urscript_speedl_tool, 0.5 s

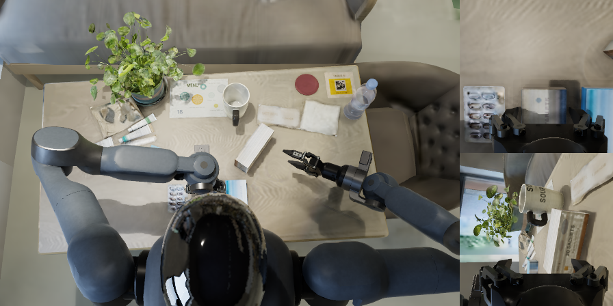R 185 1127 353, -85 30 43, 30 95 -6, 94. L -68 1250 264, 0 100 1, 100 0 5, 81. Camera 1267, 1 95 31, 100 -1 0

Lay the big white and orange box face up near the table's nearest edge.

speedl(in_tool([0.000, 0.000, 0.000, 0.00, 0.00, 0.00]), a=5) # right
rq_move(22) # right
speedl(in_tool([0.027, 0.032, -0.078, -0.02, 0.05, 0.16]), a=5) # left
rq_move(86) # left
